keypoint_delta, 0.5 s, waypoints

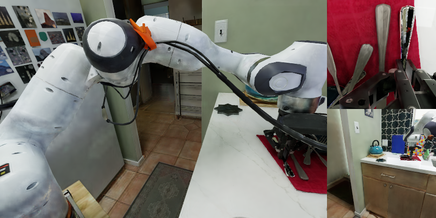R 355 395 414, 0 100 -1, -95 0 32, 12. Camera 410, -4 42 91, 100 10 0

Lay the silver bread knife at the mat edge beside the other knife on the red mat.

R499498500486500505509500497
